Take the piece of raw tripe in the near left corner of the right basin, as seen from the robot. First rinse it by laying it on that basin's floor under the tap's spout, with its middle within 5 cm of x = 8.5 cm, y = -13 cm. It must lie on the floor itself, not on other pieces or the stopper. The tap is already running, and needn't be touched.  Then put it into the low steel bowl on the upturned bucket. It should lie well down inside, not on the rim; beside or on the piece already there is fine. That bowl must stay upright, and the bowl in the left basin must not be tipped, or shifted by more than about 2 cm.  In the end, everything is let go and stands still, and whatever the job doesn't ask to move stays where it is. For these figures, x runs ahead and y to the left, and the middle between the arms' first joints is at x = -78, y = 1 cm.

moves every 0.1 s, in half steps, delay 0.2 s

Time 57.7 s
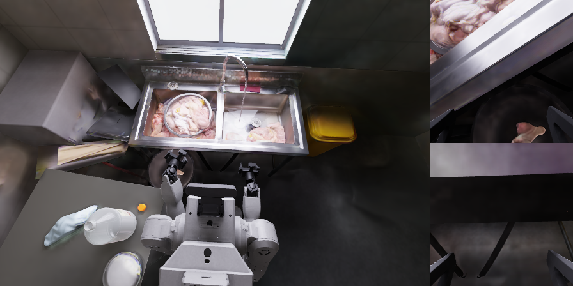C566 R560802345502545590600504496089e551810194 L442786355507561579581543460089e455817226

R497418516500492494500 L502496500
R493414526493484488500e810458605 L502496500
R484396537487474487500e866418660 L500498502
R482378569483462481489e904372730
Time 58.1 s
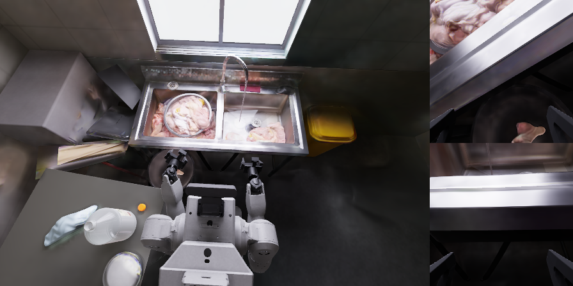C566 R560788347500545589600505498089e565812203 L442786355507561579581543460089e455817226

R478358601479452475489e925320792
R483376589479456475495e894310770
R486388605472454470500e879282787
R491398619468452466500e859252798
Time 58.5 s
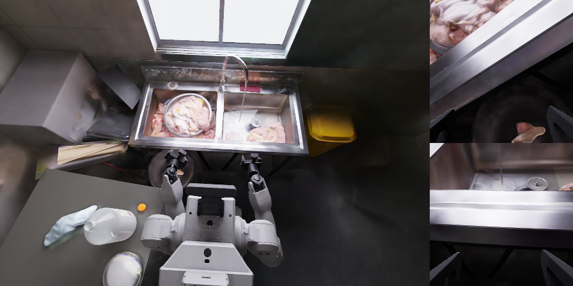C566 R556780352491544589600506507078e586810214 L442786355507561579581543460089e455817226

R502414606468458466500e830248770
R513418615468458462500e804234767
R519428629466456458500e776220767
R526436643463456456500e752198768
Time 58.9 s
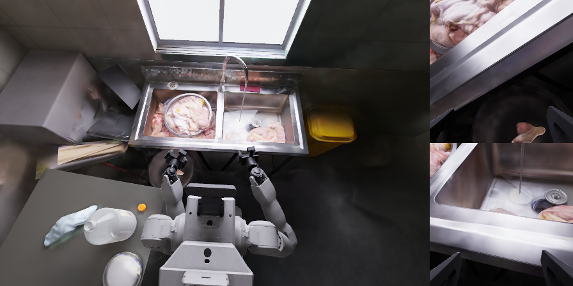C566 R549774359480547586598504521078e605803231 L442786355507561579581543460089e455817226

R537446628466464460500e726206734
R546450634464464458500e705202725
R559456621468472462500e687210694
R562464637464468460500e665208697
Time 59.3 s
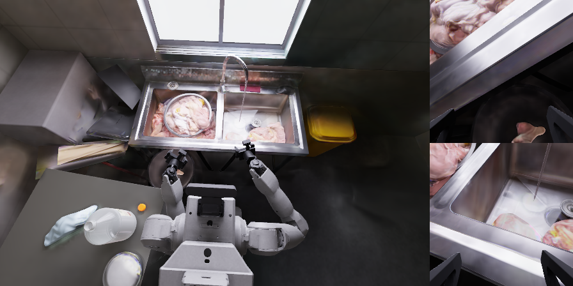C566 R543771366471552581594500534078e619792247 L442786355507561579581543460089e455817226

R571468624468474462500e650220672
R579470614470480466500e638232646
R577478630468474464500e619232654
R583478620470480466500e608246634
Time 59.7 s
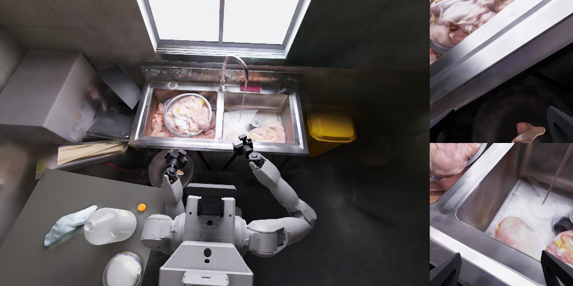C566 R540771372467557575590496543078e627781260 L442786355507561579581543460089e455817226

R588478609474486469500e599258613
R588480607474484471500e586272607
R583494623470478470500e569270618
R585494613472482472500e562284603
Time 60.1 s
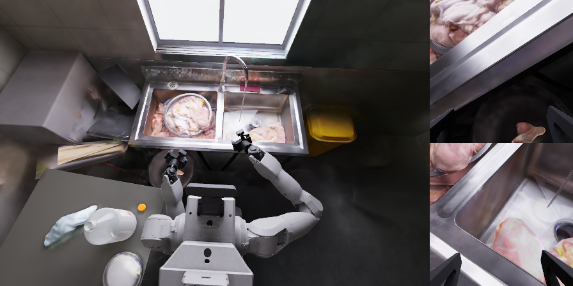C566 R538771377464562569586494550078e633771269 L442786355507561579581543460089e455817226

R577506628468474470500e545282620
R577504616470478472500e542292604
R578504610472480474500e535302596
R573520618468472472500e520304609
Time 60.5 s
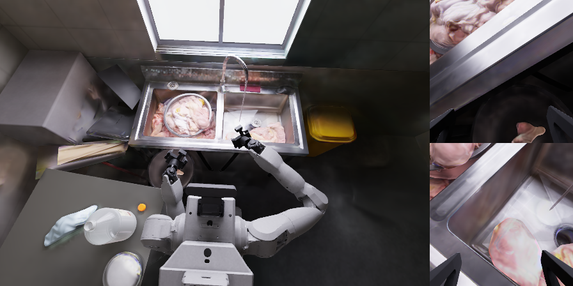C566 R537772383462568563582493557078e636761277 L442786355507561579581543460089e455817226

R567536628464464470500e501306624
R569532618466468472500e500314612
R568528610470472474500e500322602
R562544613466466472500e482326615
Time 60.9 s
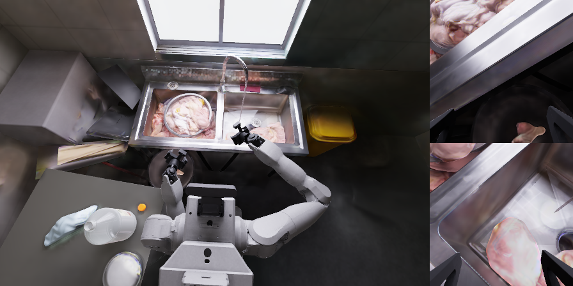C566 R537775388460573556577493564078e636752284 L442786355507561579581543460089e455817226

R557560617462460470500e463332628
R554558609464462472500e459344621
R548576603460460470500e447358625
R545588596458458470500e435376626
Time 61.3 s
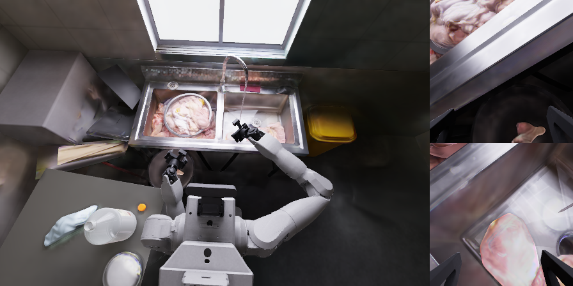C566 R538781394459579545570496571078e635743292 L442786355507561579581543460089e455817226

R545594588460460470500e429394620
R542590574462464472500e430418606
R539578558469470476500e435440588
R530558542477478481500e448464565
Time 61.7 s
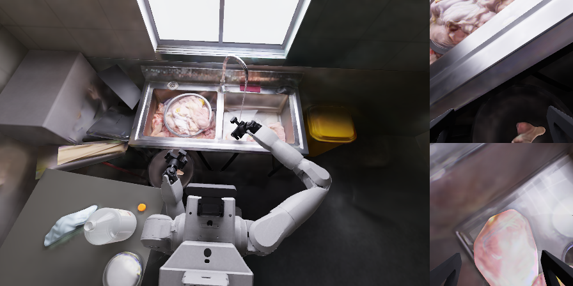C566 R539793400459587526559503581078e630735302 L442786355507561579581543460089e455817226

R516530529489490489500e464488538
R499508516498496498500
R498514500496496500500
R504518500496498498500
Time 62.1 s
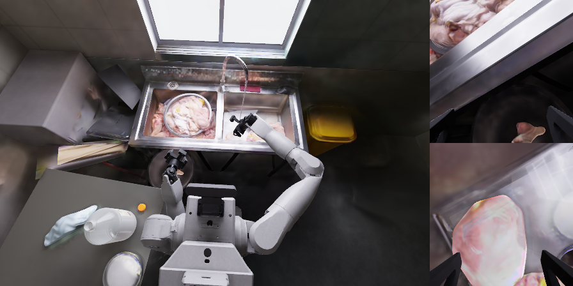C566 R541801406464593513550507586078e622730312 L442786355507561579581543460089e455817226

R508518504496498496500
R502514502
R500514502498498498500e492520502
R502508502e496522498
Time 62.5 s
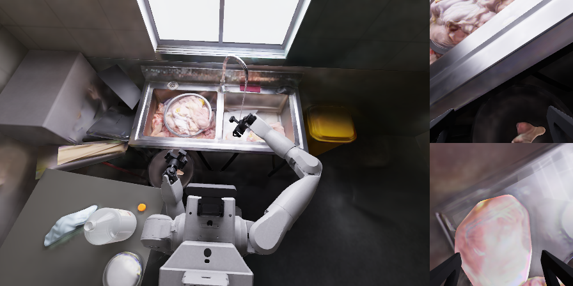C566 R541805405465593509549510587078e621731313 L442786355507561579581543460089e455817226

R504512498
R508512496
R508506498
R508502502
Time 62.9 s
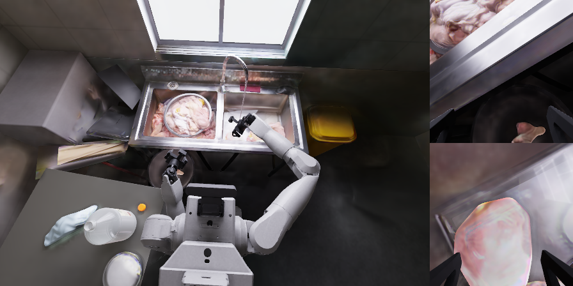C566 R541805405465593508548510587078e620734313 L442786355507561579581543460089e455817226

R508500502
R506500502
R504500500
hold
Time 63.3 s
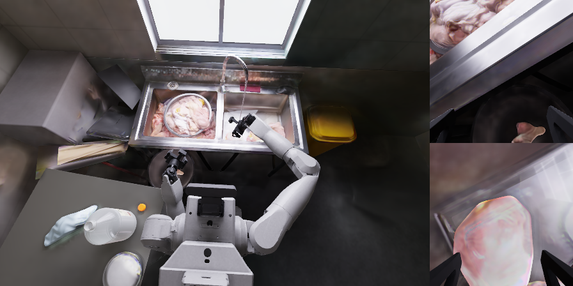C566 R541806405465593508548510587078e620734313 L442786355507561579581543460089e455817226

hold
R502530492494498498500
R501558484490498497500
R499566486490500497500
R491546486492498500500
R491538490e488534499
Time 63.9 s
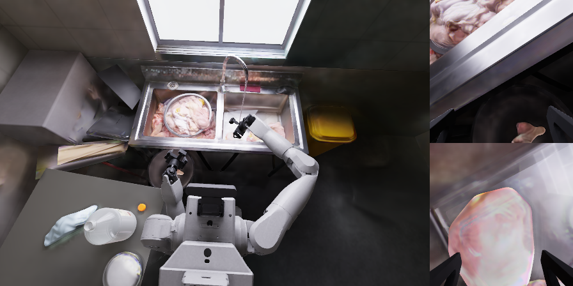C566 R543815403468595503549514586078e618737313 L442786355507561579581543460089e455817226

R494534494498498500500e490534497
R496534494
R498528492
R496520496498500500500
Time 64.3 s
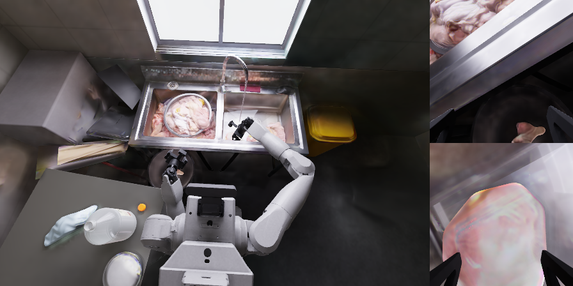C566 R542820402468595501548515586078e617741314 L442786355507561579581543460089e455817226

R496518500
R494516500
R494516500
R496518498
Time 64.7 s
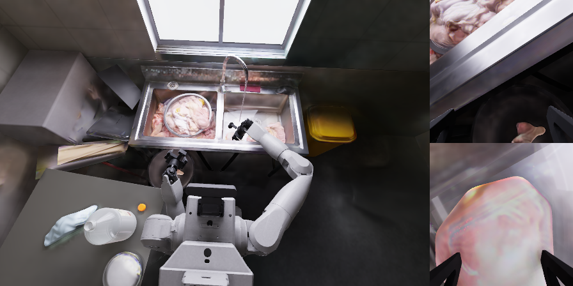C566 R542824402468595500549516586078e616743314 L442786355507561579581543460089e455817226

R496518498e494520496
R496516498e494520496
R496514496498500502460
R496506496498500502460
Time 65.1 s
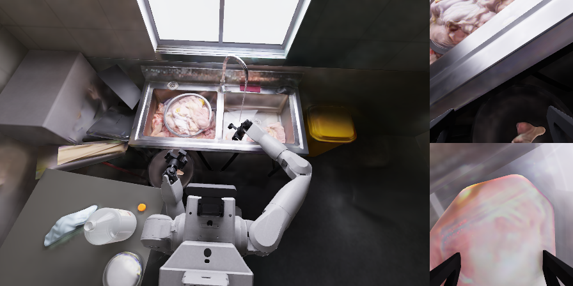C566 R542827402468595501549515586078e615745313 L442786355507561579581543460089e455817226

R496500500500500502460
R500500506502500500460
R504500508504500498471
R505500510504500498483
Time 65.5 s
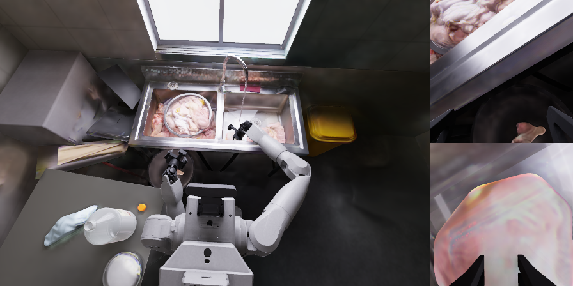C566 R541827400466594498548519586018e615746313 L442786355507561579581543460089e455817226

R502500506504500498483
R502500506502500498483
R502502504
R502500504
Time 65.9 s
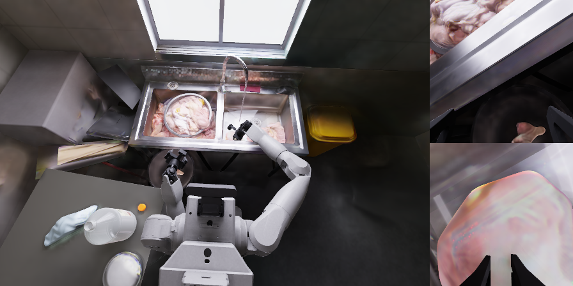C566 R541827401467594499548518586018e614746313 L442786355507561579581543460089e455817226

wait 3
R499468526502504500490
R499432552502506502490
R496434572504514502490
R489436583508522504490
R482452575508522506490
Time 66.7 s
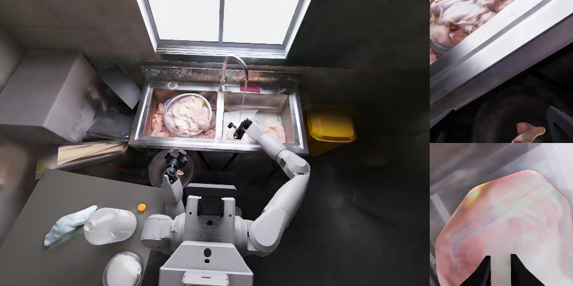C566 R543824407469595501553516583017e612745316 L442786355507561579581543460089e455817226

R475476559502520508490
R475492559502524508490
R471492550502520508490
R469490550503518510490e459502524
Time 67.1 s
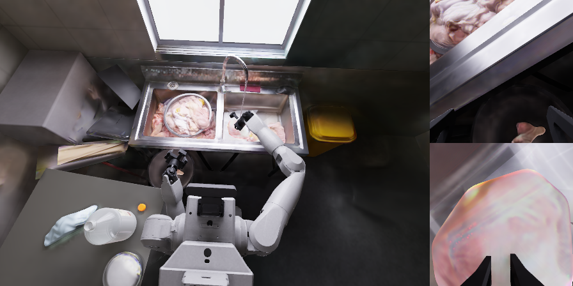C566 R544819425471595515567509573017e605745320 L442786355507561579581543460089e455817226

R471484562505522510490e454496529
R474476564506520508490
R472474566507518510490
R470486566505518512490
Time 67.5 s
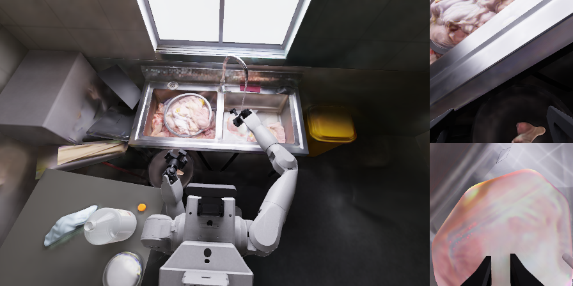C566 R544820437474594524579506561017e594749325 L442786355507561579581543460089e455817226

R467498558505516510490
R465508548502508508490
R464508538501502510490e428486530
R466502538500502508490e427482528
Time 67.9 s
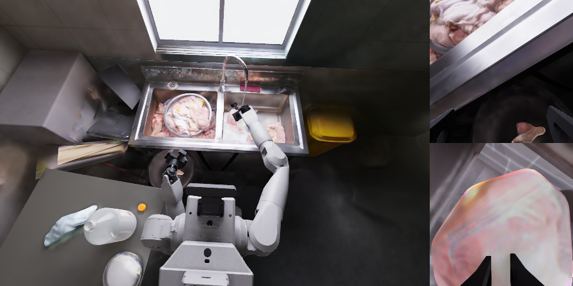C566 R543823447476593529585506552016e584749329 L442786355507561579581543460089e455817226

R472490532504500508490
R471490522504498508490
R474494503500496508540
R482494501498498508540
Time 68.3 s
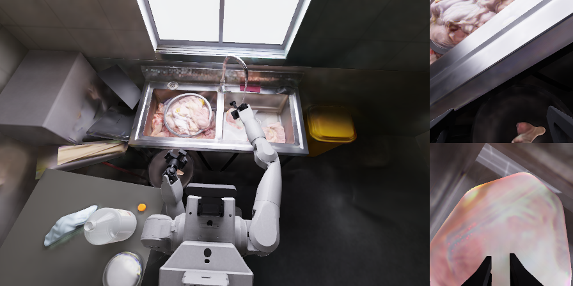C566 R541825453476592530586505551016e574749332 L442786355507561579581543460089e455817226

R482492499500498508533
R480492497498498506513
R484496495498498506500
R482496495498498506500
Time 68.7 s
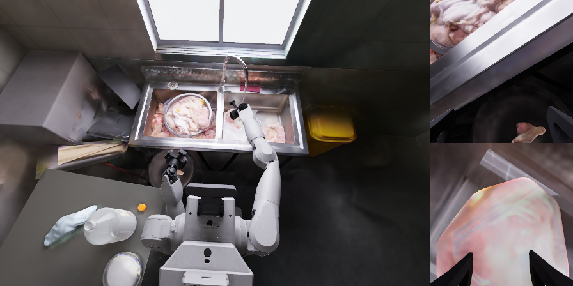C566 R541825453476592531586505551055e572748333 L442786355507561579581543460089e455817226

R492496498
R494498498
R503480488
R511460477
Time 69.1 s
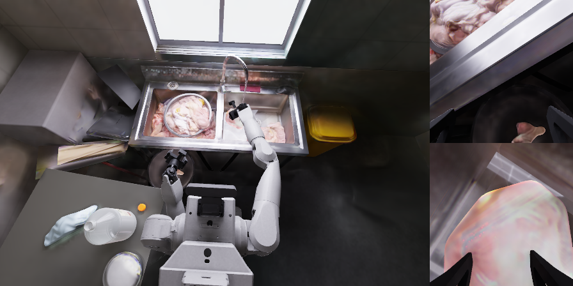C566 R539824453474592530585507552056e574748332 L442786355507561579581543460089e455817226

R517468483
R528488498
R518502501
hold
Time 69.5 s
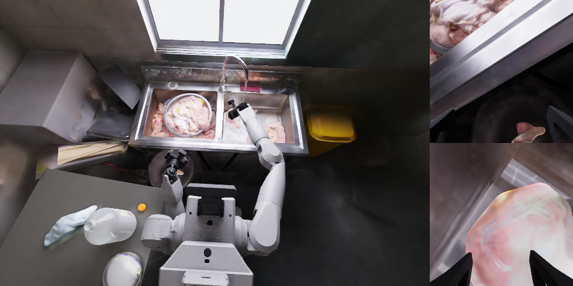C566 R540818451472591531585509552056e581747331 L442786355507561579581543460089e455817226

R496502496
R496502496
R500504498
hold
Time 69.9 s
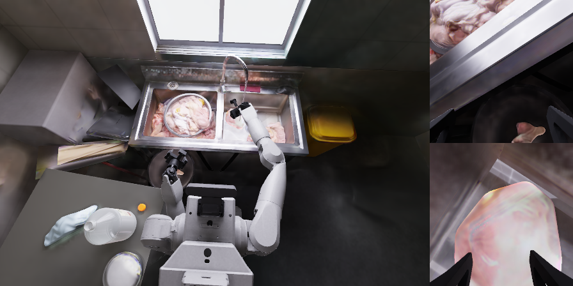C566 R541817451472591532585508552056e581746331 L442786355507561579581543460089e455817226

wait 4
R504518496500502498500
R508530492502504496500
R509538487
R503526488
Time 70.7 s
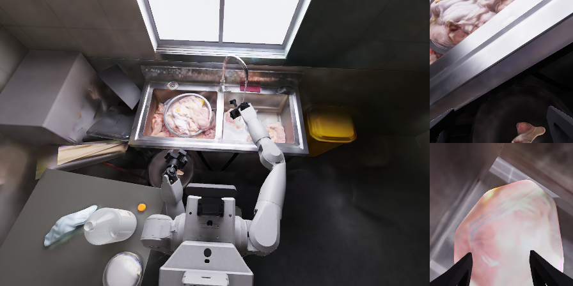C566 R542820451476591533586505551056e581748331 L442786355507561579581543460089e455817226

R508518496500502500500
R512512499502504498500
R510510501e510492499
R510510499502502500500e512492499
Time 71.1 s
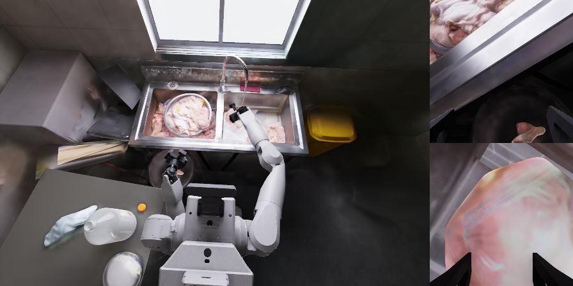C566 R541827448477592531586505550056e582750329 L442786355507561579581543460089e455817226

R512506501
R512504503504502498500
R512510499
R508504500502502498460
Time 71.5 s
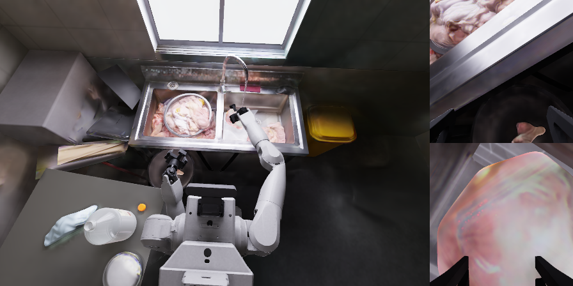C566 R542828448478592533587504549056e582750329 L442786355507561579581543460089e455817226

R506504500500502500460
R510502501502502498460
R502502498500500502479
R500502496498500502486
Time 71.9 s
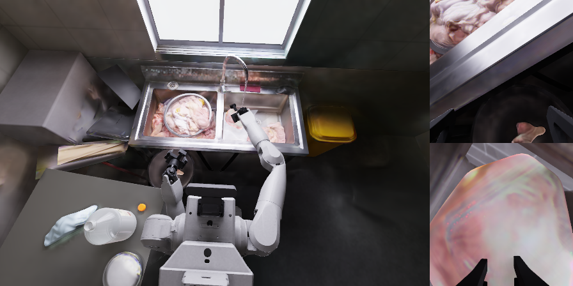C566 R543828449479591535587501549015e583750329 L442786355507561579581543460089e455817226

R500502496498500502486
R500502498500500502486
hold
hold
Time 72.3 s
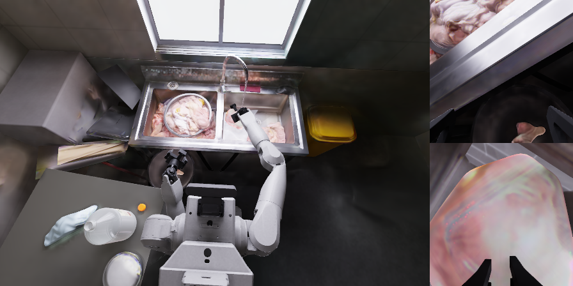C566 R543828449479591535587502549015e584750329 L442786355507561579581543460089e455817226

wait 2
R505478490500484498490
R511458479500468498490
R517440477500462496490
R525428487504462496490
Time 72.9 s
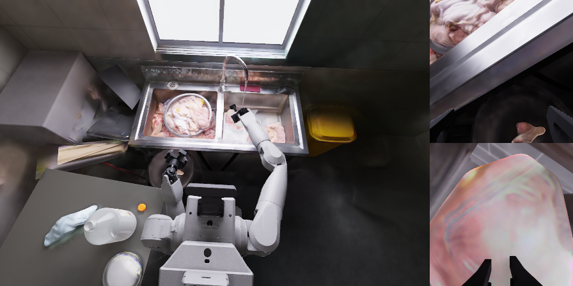C566 R543828444475592530581503559015e587748328 L442786355507561579581543460089e455817226

R522412493508462496490
R516396499512462497490e549456489
R512384491514462497490e557460481
R509390477514462499490
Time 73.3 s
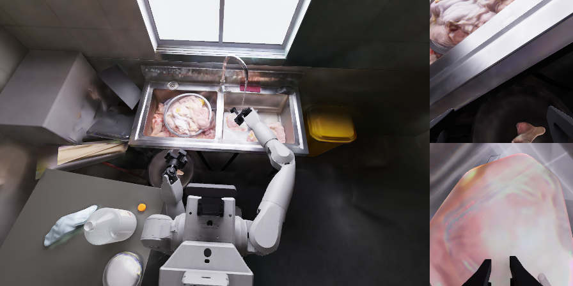C566 R546819436471594520561503579015e597740327 L442786355507561579581543460089e455817226

R511430483508478500490
R512460507508494500490
R507474522510500497490
R497478516506498500490
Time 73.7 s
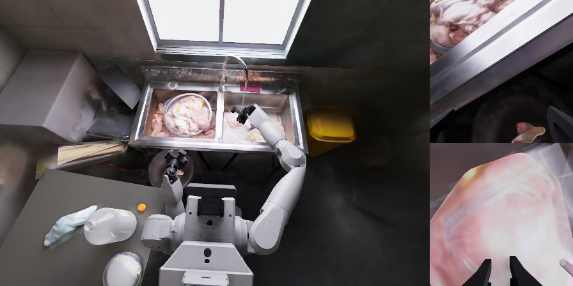C566 R548808432467593518548500588015e605734324 L442786355507561579581543460089e455817226

R495478514e496500502
R495476516506498500490
R493482512
R496490506
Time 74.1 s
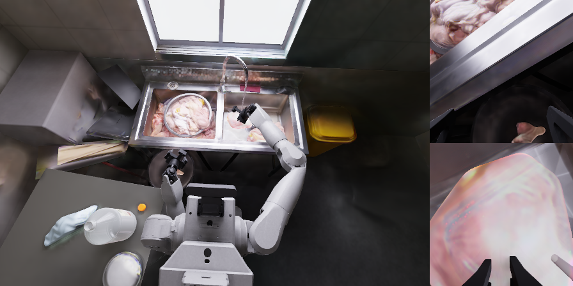C566 R548806433467593519548499588015e606734324 L442786355507561579581543460089e455817226

R498494504
R500496504
R502496502
hold
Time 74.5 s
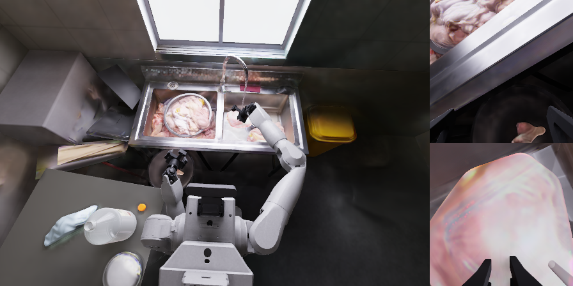C566 R548806433468593520547498588015e605734324 L442786355507561579581543460089e455817226

hold
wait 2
R501462474504484500490
R499424446506468500490
R502394430506462504490
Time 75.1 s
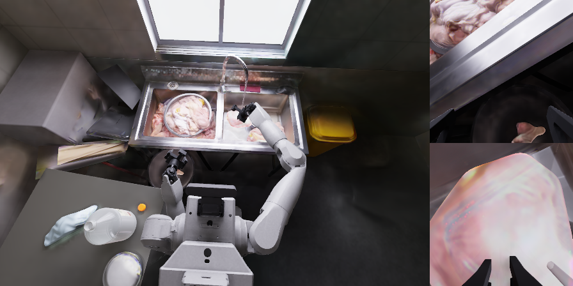C566 R547805432468593520544496590015e608732322 L442786355507561579581543460089e455817226

R513384439512466501490e569470452
R514396435512468499490e565484448
R507422417508468500490
R499462410502472498490
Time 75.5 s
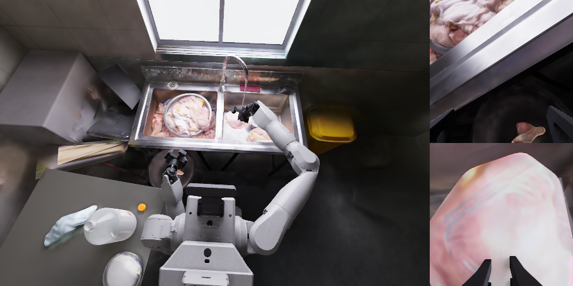C566 R546780420461590517518489598015e619725316 L442786355507561579581543460089e455817226

R494472422502480500490
R494468434506482502490e536502462
R498476456504488500490e524508473
R495488450502490502490
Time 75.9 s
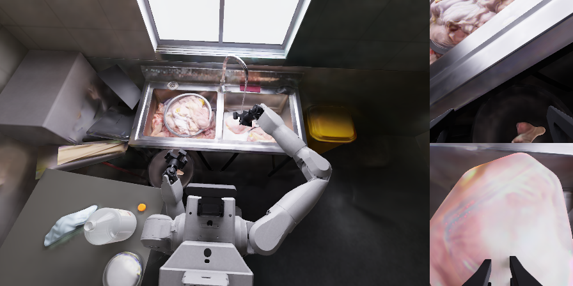C566 R544774403460591512500488599015e628723308 L442786355507561579581543460089e455817226

R494502438500490500490
R490498422500486500490
R495496446500490500490
R493496452502492500490
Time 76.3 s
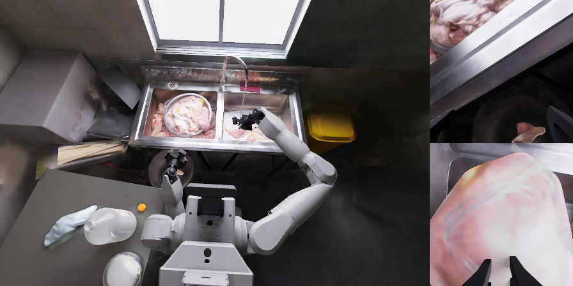C566 R542771391458590509492487599015e632723302 L442786355507561579581543460089e455817226

R491494442502492500490
R488494425502490502490
R491498444500492502490e518512473
R491500450500494500490e515514475
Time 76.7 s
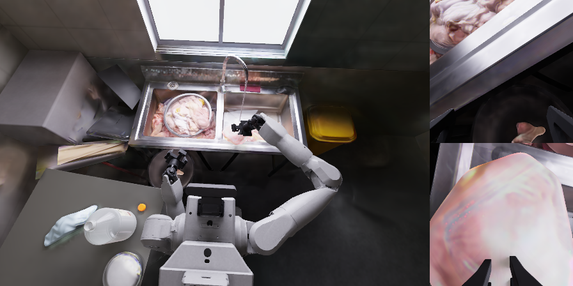C566 R540770380457590507484485598015e636723297 L442786355507561579581543460089e455817226

R487508443502496500490
R480508423500494502490
R487506441496494502490
R487504453
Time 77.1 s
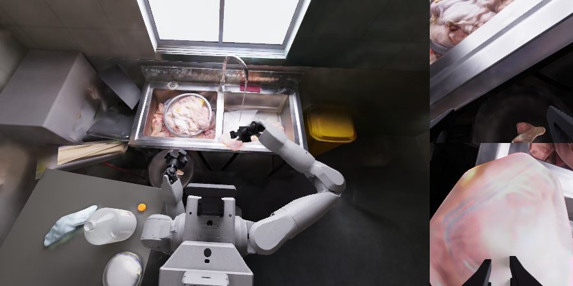C566 R536769368456590506479483596015e639724293 L442786355507561579581543460089e455817226

R483506449502500502490
R474508427
R483510441
R481512449
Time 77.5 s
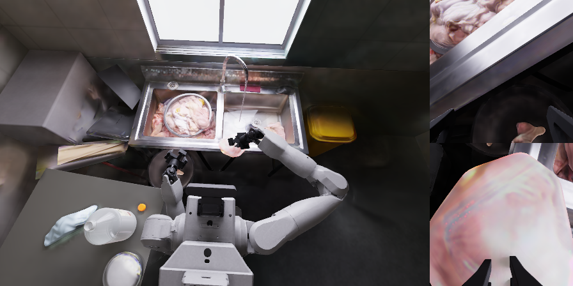C566 R532769356455589505476483596015e642724288 L442786355507561579581543460089e455817226

R477512445498504502490
R472514431e507524480
R479514443496500504490e505522484
R477520449
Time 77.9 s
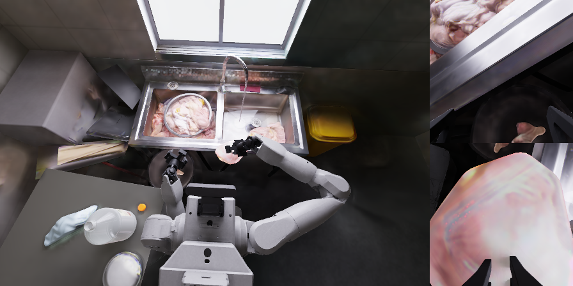C566 R528769347454589506478482596015e643726285 L442786355507561579581543460089e455817226

R475524443496504502490
R468520436496506504490
R475516443
R475526451496504502490
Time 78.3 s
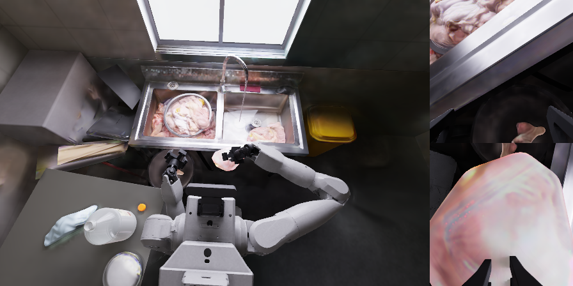C566 R522772337452587507481482597015e644729283 L442786355507561579581543460089e455817226

R469534456498508502490
R463542444498508504490
R469532448494502504490
R468542460496504504490
